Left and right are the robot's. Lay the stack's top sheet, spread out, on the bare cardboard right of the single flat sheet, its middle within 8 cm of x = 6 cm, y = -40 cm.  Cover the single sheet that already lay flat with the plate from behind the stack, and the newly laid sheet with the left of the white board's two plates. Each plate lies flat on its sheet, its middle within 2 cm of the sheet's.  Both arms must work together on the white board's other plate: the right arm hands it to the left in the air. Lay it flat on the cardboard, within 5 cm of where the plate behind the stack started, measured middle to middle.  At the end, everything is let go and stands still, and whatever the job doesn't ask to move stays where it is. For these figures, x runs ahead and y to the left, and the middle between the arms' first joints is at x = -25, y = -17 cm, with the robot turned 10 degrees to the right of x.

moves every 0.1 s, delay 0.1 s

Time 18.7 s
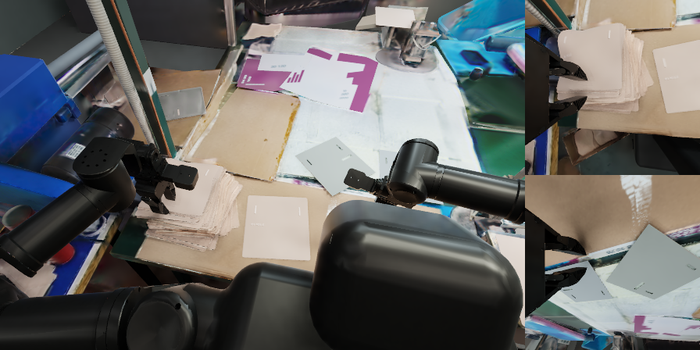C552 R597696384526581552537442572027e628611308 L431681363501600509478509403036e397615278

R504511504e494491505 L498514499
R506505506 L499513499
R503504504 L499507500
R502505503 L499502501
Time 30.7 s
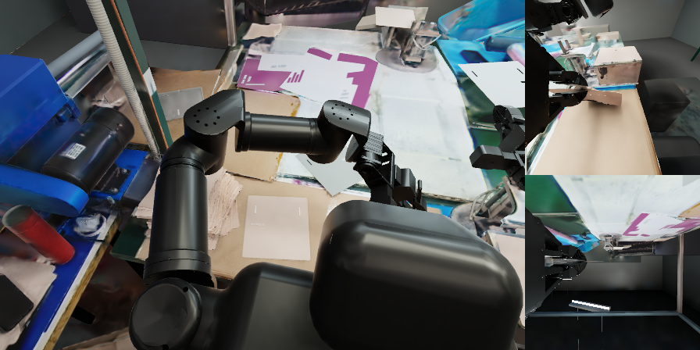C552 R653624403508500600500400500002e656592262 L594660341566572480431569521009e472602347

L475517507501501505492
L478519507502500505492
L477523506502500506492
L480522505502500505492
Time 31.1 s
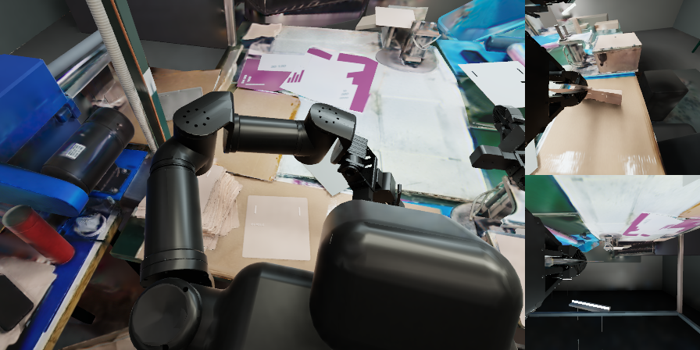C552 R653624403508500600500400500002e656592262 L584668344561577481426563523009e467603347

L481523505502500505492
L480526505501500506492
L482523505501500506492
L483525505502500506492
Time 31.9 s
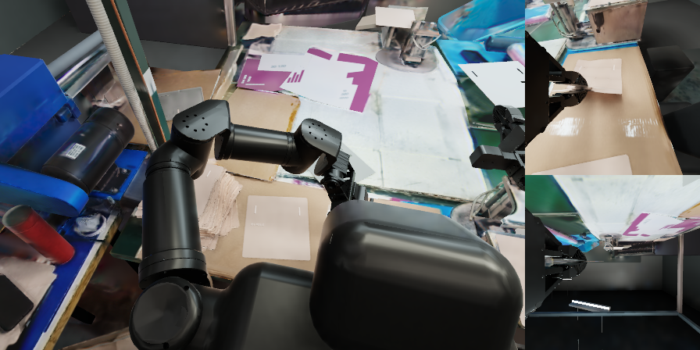C552 R653624403508500600500400500002e656592262 L570688348548587486417550526009e464606346

L492520502501500505492
L495512502501500503492
L497509502501500502492
L497509502
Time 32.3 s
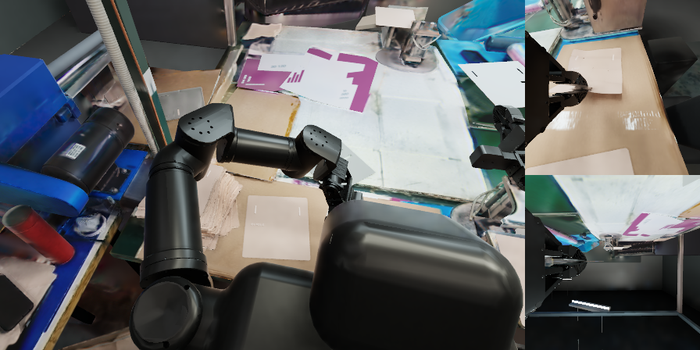C552 R653624403508500600500400500002e656592262 L568694349543589487415545527009e465607346

L497510502501500502492
L497508502501500502492
L498506501
L498506502500500502492
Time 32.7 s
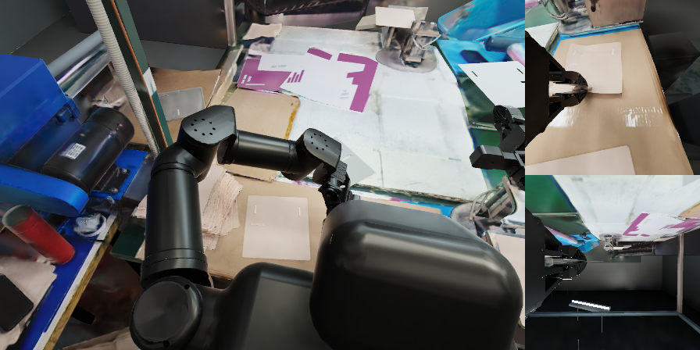C552 R653624403508500600500400500002e656592262 L566697349541590488414543527009e466608347

L499505502
L499505501500500502492
L498505500
L499503500
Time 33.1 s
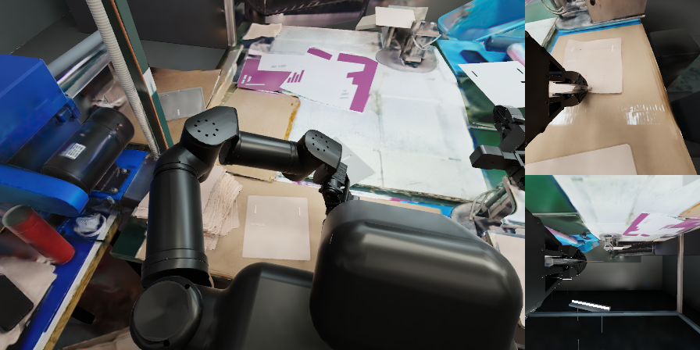C552 R653624403508500600500400500002e656592262 L566699350539591488413541527009e467609347

L499501501500500500526
L500500501501500500526
L500500501500500500521
L500500500500500500508
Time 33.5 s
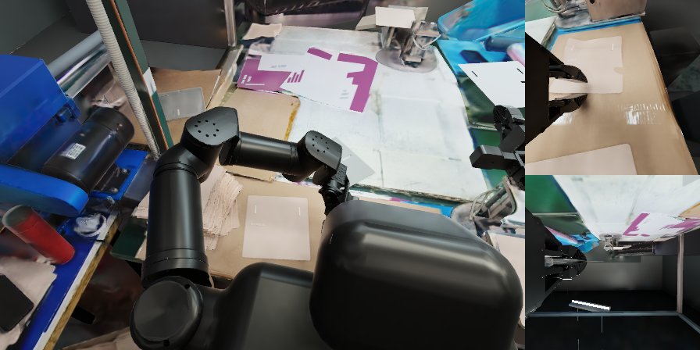C552 R653624403508500600500400500002e656592262 L566700350539591488413541527028e467609347

hold
hold
hold
hold
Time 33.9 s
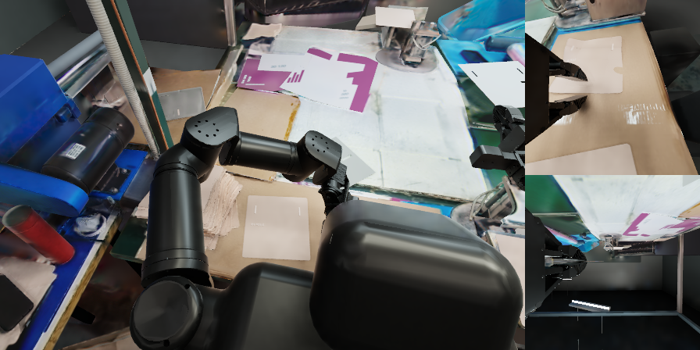C552 R653624403508500600500400500002e656592262 L566700350539591488413541527033e467609347

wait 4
L500496500
L500492500
L500476503500497500500
L500461505500495499500
L499469511502489497495
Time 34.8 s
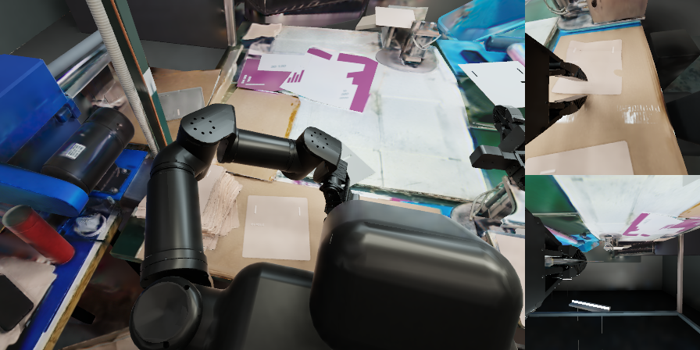C552 R653624403508500600500400500002e656592262 L565694350539592488412540525033e465607346

L497484515502484497495
L494496511501483497500
L496498512501483497500
L495500511500483497500
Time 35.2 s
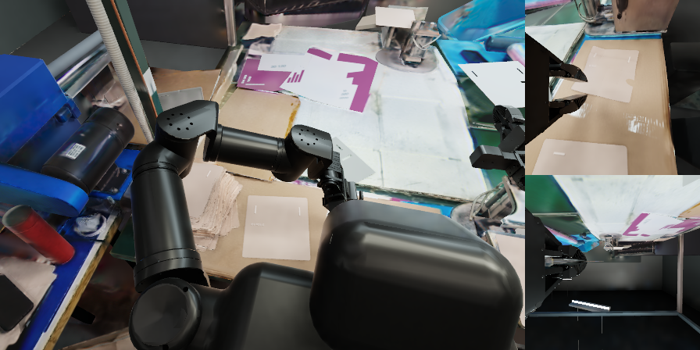C552 R653624403508500600500400500002e656592262 L564688356544590501410544505029e457604345

L495501511500482497500
L495501511501482497500
L496501510501483497500
L496501510500483497500
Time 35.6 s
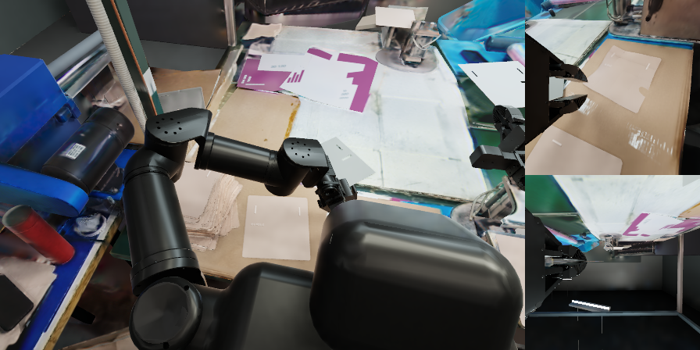C552 R653624403508500600500400500002e656592262 L561689362545588515414547482028e452607344

L495501511500483497500
L495501511501483497500
L495502511501483497500
L496502510500483497500
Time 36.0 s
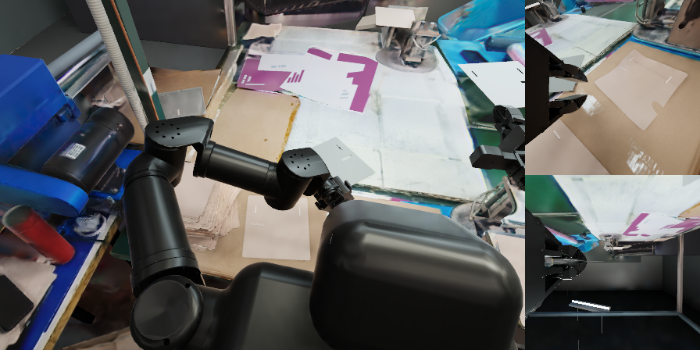C552 R653624403508500600500400500002e656592262 L559689368543586528424551461028e452610344

L497502510500482497500
L497501511501483497500
L497502510501483497500
L497502510500484497500
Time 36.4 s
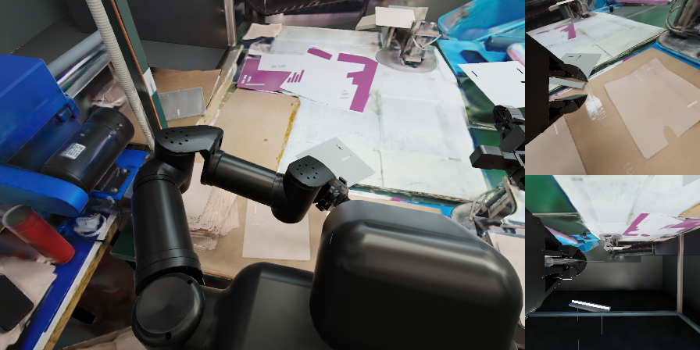C552 R653624403508500600500400500002e656592262 L556690374537583541439555443028e455616344

L499502506500487497500
L498501507500489498500
L499502503500494499500
L499501504500495499500
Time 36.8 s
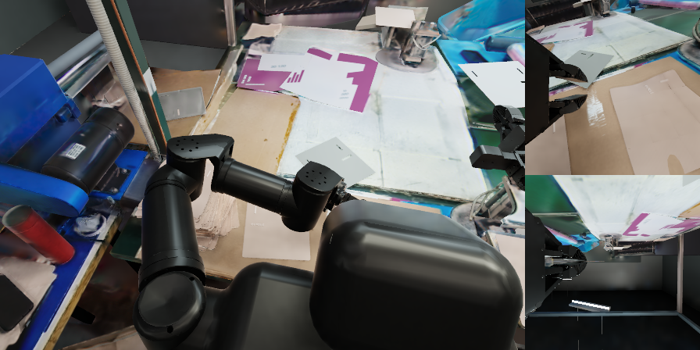C552 R653624403508500600500400500002e656592262 L555690377532582547451557434028e460621344

L499501505500494499500
L499500506500494498500
L499501505500494498500
L498501505500493499500
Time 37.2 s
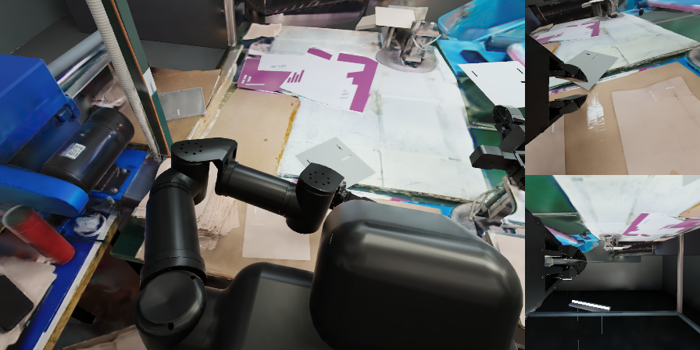C552 R653624403508500600500400500002e656592262 L554690379530581550458558431028e461624344

L499501503500494499500e508502500
L500501502
L500499502
L501498502
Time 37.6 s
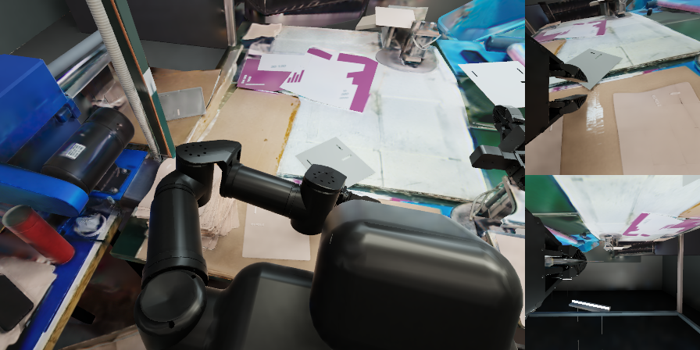C552 R653624403508500600500400500002e656592262 L554691380527581552463559428028e463625344

L501498502
L501498502
L500499502
hold
hold
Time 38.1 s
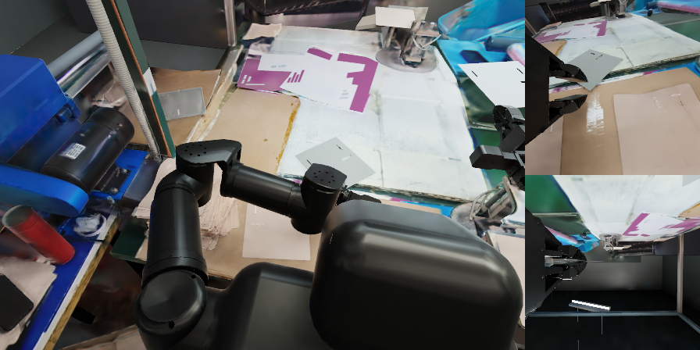C552 R653624403508500600500400500002e656592262 L554691381527581552463559428028e464625344

hold
L502510504
L504520508
L501519504
L500515502
L503513504
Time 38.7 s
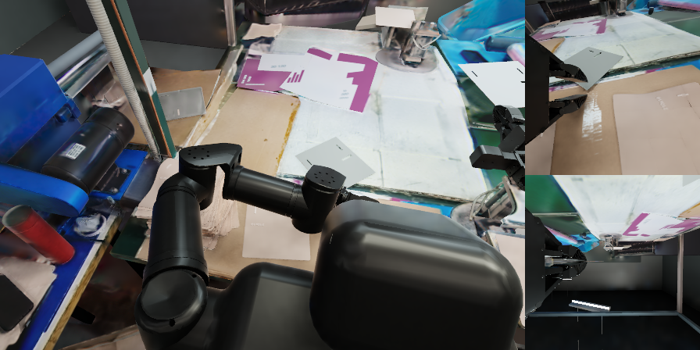C552 R653624403508500600500400500002e656592262 L555695383527581553463559428028e464627343

L502513503
L501509502
L501507501
L501507501
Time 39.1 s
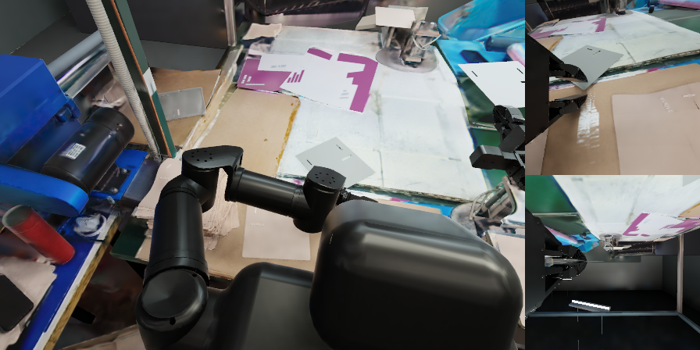C552 R653624403508500600500400500002e656592262 L556699385527581553463559428028e465629343

L502507502
L503505504
L502504504
L502503504
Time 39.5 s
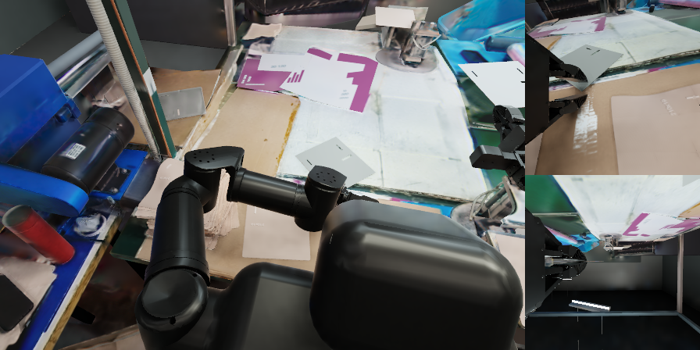C552 R653624403508500600500400500002e656592262 L557700387527581553463559428028e466629343

L502502504
L502502503
L501502503
L501502502
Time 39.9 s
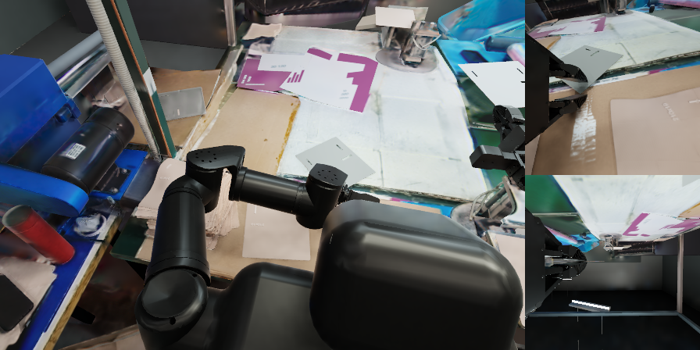C552 R653624403508500600500400500002e656592262 L558700389527580553463559428028e467629343

L500502500499500501471
L499502499499501501471
L500501500500501500481
L498503499500500501487
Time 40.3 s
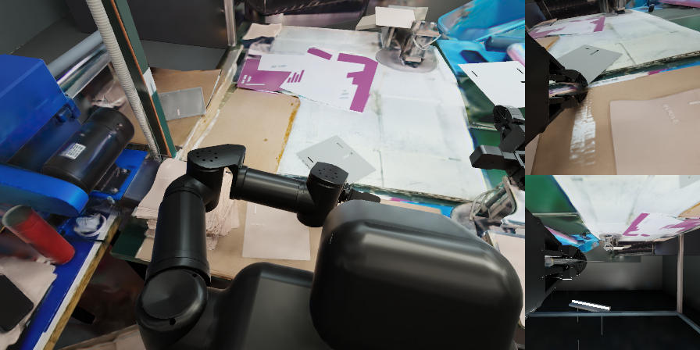C552 R653624403508500600500400500002e656592262 L558700389528581552463559428013e468629343

L498503499500500501487
L499502498500500500487
L499502499
L499502499
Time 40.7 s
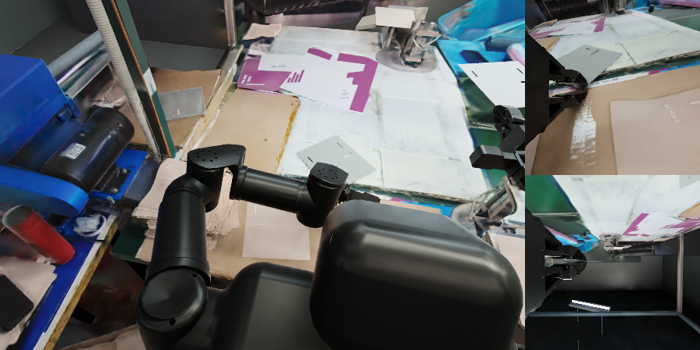C552 R653624403508500600500400500002e656592262 L558700389527580553463559429013e468629343

L499501499
L500501499
hold
L501488500506500497490
L501475501513500493490
L503471502516500491490
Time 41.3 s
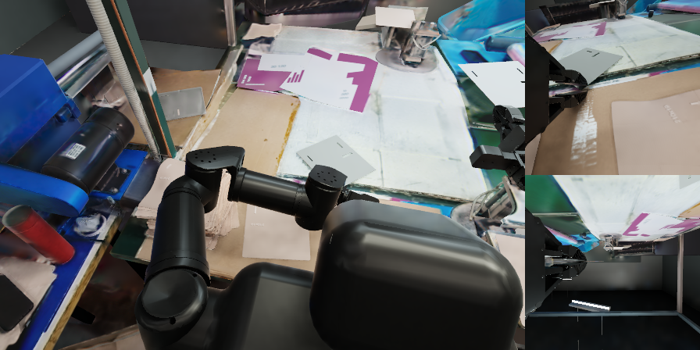C552 R653624403508500600500400500002e656592262 L558698390529576558465565432011e466630343

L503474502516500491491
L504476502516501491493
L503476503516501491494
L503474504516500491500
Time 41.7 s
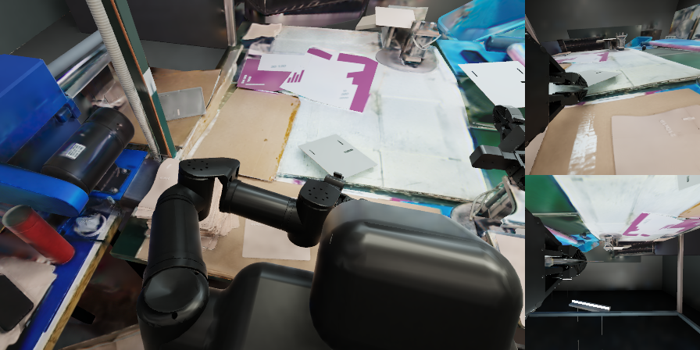C552 R653624403508500600500400500002e656592262 L559687391538556574474583451002e462635340

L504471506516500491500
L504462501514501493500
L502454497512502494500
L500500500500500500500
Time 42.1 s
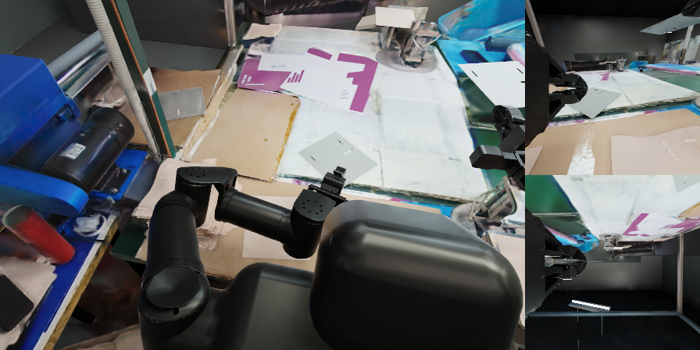C552 R653624403508500600500400500002e656592262 L560674392544535583483594469000e460638338

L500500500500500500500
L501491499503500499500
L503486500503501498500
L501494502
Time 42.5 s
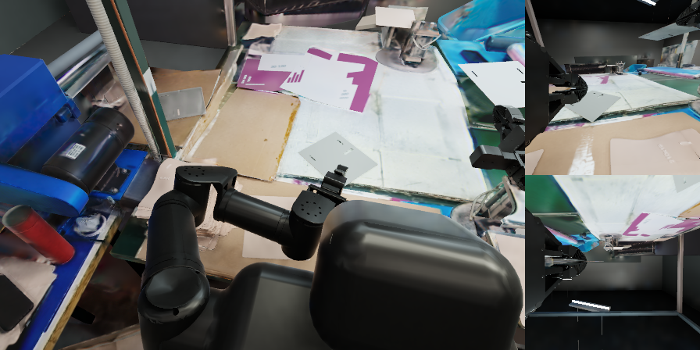C552 R653624403508500600500400500002e656592262 L560673391544534583484594470000e459638339

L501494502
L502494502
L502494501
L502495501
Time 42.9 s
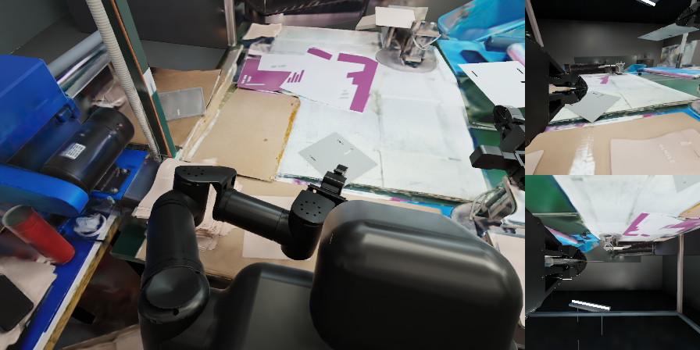C552 R653624403508500600500400500002e656592262 L560673391545534583484594471000e459637339

L501496501
L501498501
hold
hold
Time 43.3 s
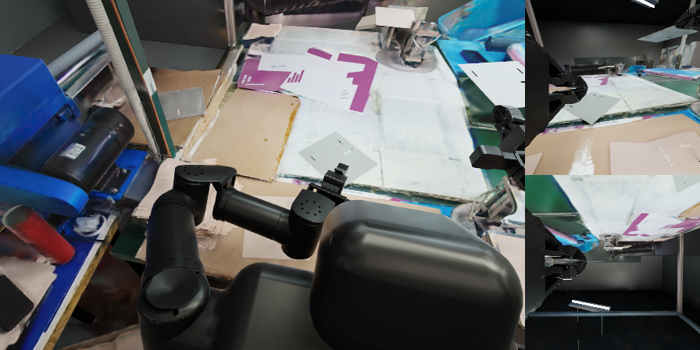C552 R653624403508500600500400500002e656592262 L560672392545533583484594471000e459637339

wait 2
L500507499494500503528
L500514497488500507528
L501513498487500507522
L500512499487500507509
L499514499487500508500
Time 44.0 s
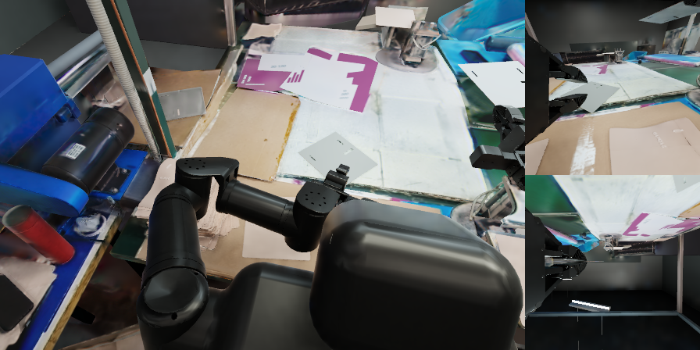C552 R653624403508500600500400500002e656592262 L560678390541551576476586456025e461633341

L500512500487501507500
L501512500488501506500
L499509501491499506500
L500508500492500505500
